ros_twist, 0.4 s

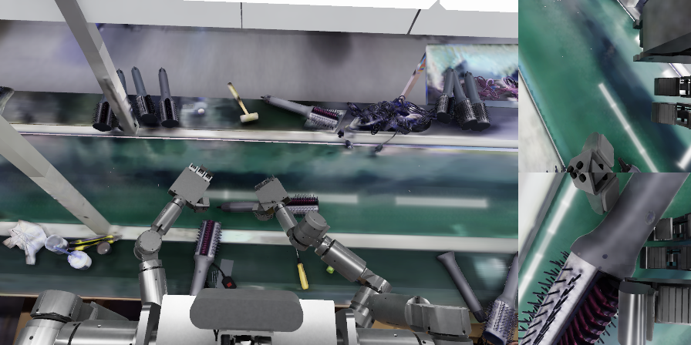R 500 -65 42, -8 -18 -98, -99 7 7, 38, tips -59 -66 137, -70 -117 137, -41 -124 129, -6 -90 63. L 500 206 132, -2 15 -99, 100 2 -2, 61, tips -57 77 133, -68 144 127, -47 172 130, -11 105 33. Camera -14 -9 1227, 48 -1 -87, 3 -100 2

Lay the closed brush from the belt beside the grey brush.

right_twist: {linear: {x: -0.001, y: -0.001, z: 0.047}, angular: {x: 0.00, y: 0.00, z: 0.00}}
right_gripper: {position: 0.023}
right_thumb: {thumb_x: 0.000, thumb_y: 0.000, thumb_z: 0.000}
right_index: {index_x: 0.000, index_y: 0.000, index_z: 0.000}
right_middle: {middle_x: 0.000, middle_y: 0.000, middle_z: 0.000}
right_ring: {ring_x: 0.000, ring_y: 0.000, ring_z: 0.000}
left_twist: {linear: {x: 0.000, y: 0.000, z: 0.000}, angular: {x: 0.00, y: 0.00, z: 0.00}}
left_gripper: {position: 0.062}
left_thumb: {thumb_x: 0.000, thumb_y: 0.000, thumb_z: 0.000}
left_index: {index_x: 0.000, index_y: 0.000, index_z: 0.000}
left_middle: {middle_x: 0.000, middle_y: 0.000, middle_z: 0.000}
left_ring: {ring_x: 0.000, ring_y: 0.000, ring_z: 0.000}
